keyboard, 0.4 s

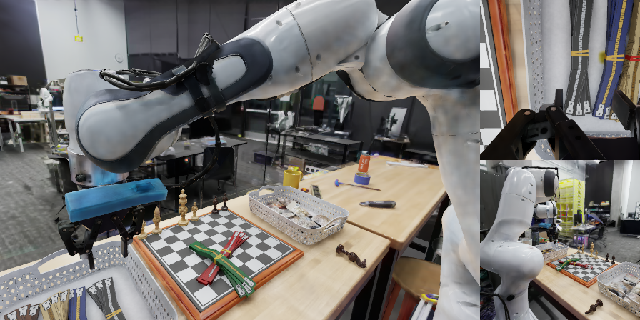R -238 310 393, 0 100 1, -75 0 -66, 51. Camera 443, 1 24 97, 100 -6 0

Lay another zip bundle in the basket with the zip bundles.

> d94 w71 q1
